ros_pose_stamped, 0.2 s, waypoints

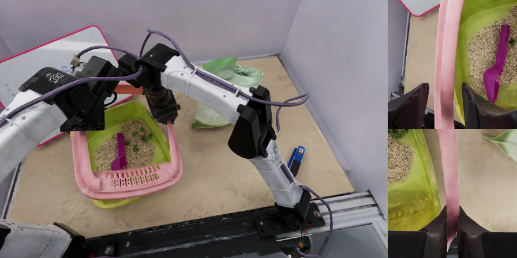R 312 8 176, 33 -8 -94, 17 -97 15, 8. L 274 238 254, 57 42 -70, 17 -90 -40, 44. Camera -124 1 749, 56 -9 -82, -16 -99 0
right_pose: {position: {x: 0.3116, y: 0.0079, z: 0.1756}, orientation: {x: 0.980, y: 0.096, z: 0.161, w: 0.059}}
right_gripper: {position: 0.0085}
left_pose: {position: {x: 0.2741, y: 0.2379, z: 0.2537}, orientation: {x: -0.922, y: -0.018, z: -0.315, w: 0.222}}
left_gripper: {position: 0.0437}

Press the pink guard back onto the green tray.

right_gripper: {position: 0.0000}
left_pose: {position: {x: 0.2781, y: 0.2437, z: 0.2472}, orientation: {x: -0.921, y: -0.021, z: -0.315, w: 0.230}}
left_gripper: {position: 0.0431}
